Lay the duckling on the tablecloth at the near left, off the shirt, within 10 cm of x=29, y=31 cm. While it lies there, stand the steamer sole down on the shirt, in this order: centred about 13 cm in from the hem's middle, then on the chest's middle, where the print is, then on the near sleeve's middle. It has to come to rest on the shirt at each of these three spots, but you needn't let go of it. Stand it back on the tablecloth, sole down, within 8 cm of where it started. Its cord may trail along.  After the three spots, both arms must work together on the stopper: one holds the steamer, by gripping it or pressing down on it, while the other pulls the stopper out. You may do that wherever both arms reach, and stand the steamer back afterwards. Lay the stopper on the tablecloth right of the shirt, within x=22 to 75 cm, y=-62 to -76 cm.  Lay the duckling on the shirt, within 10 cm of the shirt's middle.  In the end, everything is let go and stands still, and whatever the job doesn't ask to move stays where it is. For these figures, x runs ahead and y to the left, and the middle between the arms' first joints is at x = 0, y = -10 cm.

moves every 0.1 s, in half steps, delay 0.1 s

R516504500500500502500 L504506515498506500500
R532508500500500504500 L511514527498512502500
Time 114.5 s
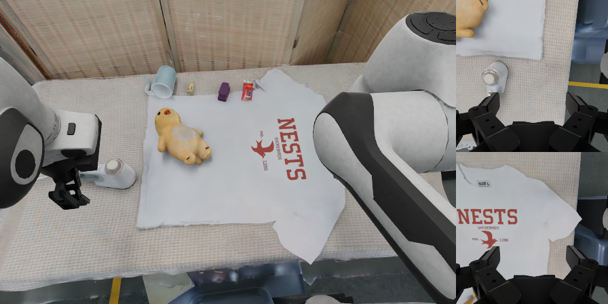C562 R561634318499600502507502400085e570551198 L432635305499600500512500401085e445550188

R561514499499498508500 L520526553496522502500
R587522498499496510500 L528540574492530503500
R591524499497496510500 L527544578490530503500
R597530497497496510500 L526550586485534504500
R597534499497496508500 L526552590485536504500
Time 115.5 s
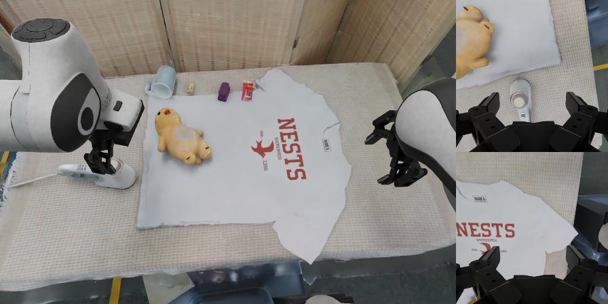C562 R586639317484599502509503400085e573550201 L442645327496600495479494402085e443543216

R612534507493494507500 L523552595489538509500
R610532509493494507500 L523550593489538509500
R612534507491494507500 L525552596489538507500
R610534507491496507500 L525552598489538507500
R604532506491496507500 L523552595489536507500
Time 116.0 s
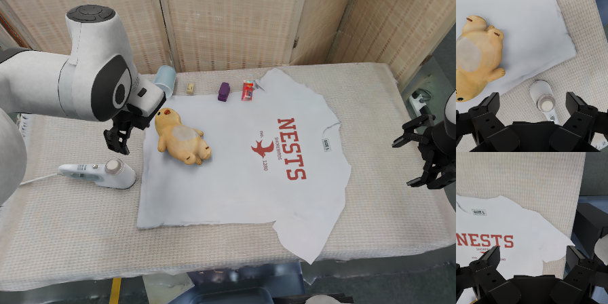C562 R604643317477597501510503401085e576548209 L447652341492599491459488410085e443544236

R590530505491496507500 L523552595489538507500
R574526505493496507500 L525554596489538507500
R558522505493496509500 L523552591489538507500
R536516504495496509500 L523552591489538507500
R520510504495496507500 L523552591487538509500
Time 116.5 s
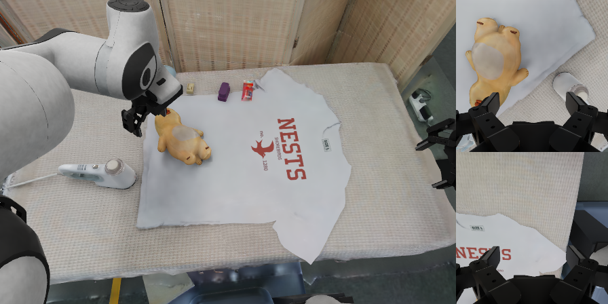C562 R619646317475597499511502401085e578545219 L453660357488599490441484421085e445550254

R507506505495498505500 L522548587487536509500
R500504504495498505500 L522546585487534509500
R498504502495498505500 L521544579489532507500
R498506502495498505500 L516540568489530507500
R500506504497498506500 L511534558489526507500
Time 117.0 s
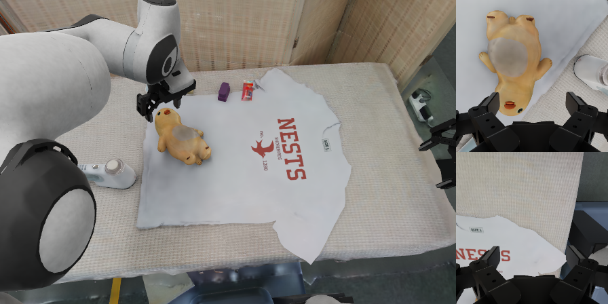C562 R620647317474597498512501401085e578545221 L458667371483598489426480435085e447558269

R502506504 L507528545491520507500
R504504502 L505522539493516507500
R504502500 L502520532493514505500
L503518529493514505500
L501516526493514505500
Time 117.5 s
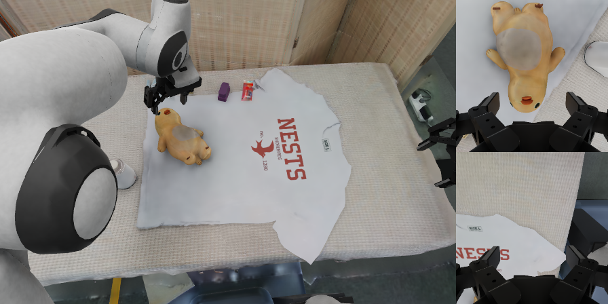C562 R620648318473596496513499401085e578544225 L461671378481597488421478443085e449564276

R498498496 L501518524493512505500
R496498498 L501518522493512505500
R496498498 L500518520493512505500
R496498498 L498516516495510505500
R496498498 L497512512495508505500
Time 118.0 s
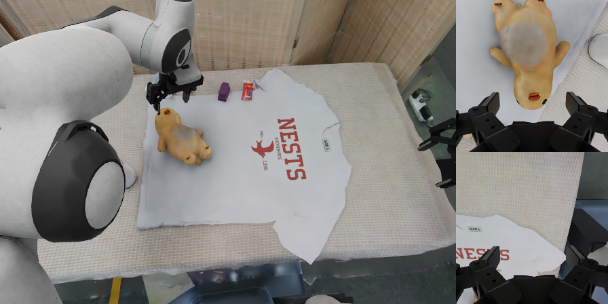C562 R621648318472596496513499401085e578544225 L462672381480597488418477448085e449567279

R496498498 L495510507495506505500
R496498498 L495508505495504505500
R496498498 L495508505495504505500
R496498498 L495510505495504505500
R496498498 L497510506496504504500
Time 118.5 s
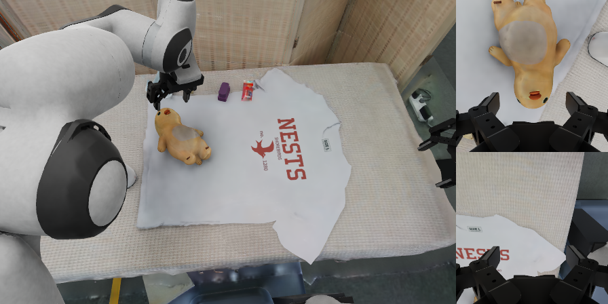C562 R621648318472596496513499401085e578544225 L462672382479597488418476448085e450567280

R496498498 L500508504
R496498498 L500506504
R496500498 L498500502
R496502498
R498502498 L498496498
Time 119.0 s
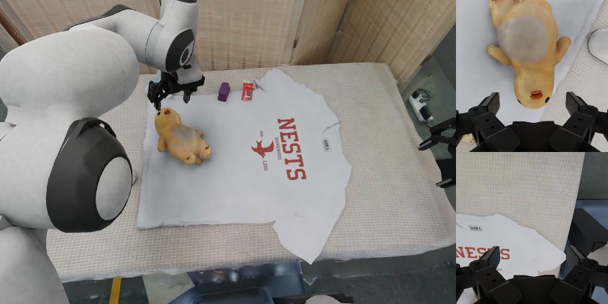C562 R620647318472596496513500401085e578544224 L461674383477596486417474450085e450569282

L498496498
L498498496
L498498496
L498498496
L498498496
L498498496
L498498496
L498498496
L498498496
L498498496
L498498496
L498498496
L498498496
L495514491
L492532485
L488558480
L486576482
